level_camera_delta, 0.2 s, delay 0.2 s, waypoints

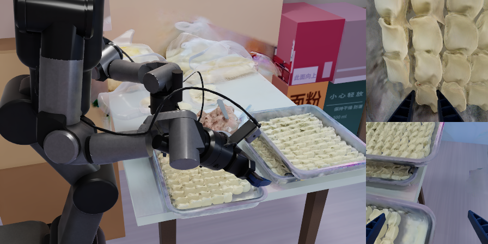R 190 616 818, 69 60 41, 48 5 -88, 101. L -69 737 1081, -1 100 0, 27 0 -96, 25. Camera 769, 0 50 87, 100 0 0

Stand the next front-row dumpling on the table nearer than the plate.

L501500500500500500480
